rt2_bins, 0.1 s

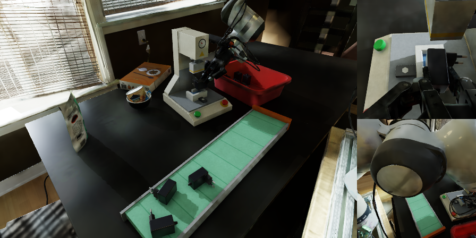R 630 -245 122, 29 71 -64, 93 -38 -1, 28. Camera 191 502 535, 51 -63 -59, -80 -60 -4

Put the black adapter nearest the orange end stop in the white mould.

0 129 132 128 128 128 130 255
